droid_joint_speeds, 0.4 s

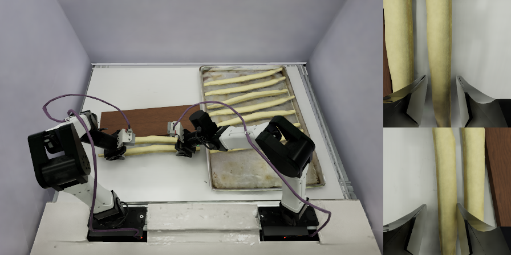R joints 46 115 61 12 -33 -27, 263 96 32, 3 83 -56, 100 -3 0, 42. L joints 19 98 53 -54 36 104, 254 318 23, 7 -60 -79, -99 -14 2, 42. Camera -109 45 859, 50 -1 -87, -1 -100 1

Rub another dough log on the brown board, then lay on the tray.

[-0.01, 0.02, 0.02, -0.01, -0.01, -0.01, 0.51, 0.00, 0.00, 0.00, 0.00, 0.00, 0.00, 0.50]
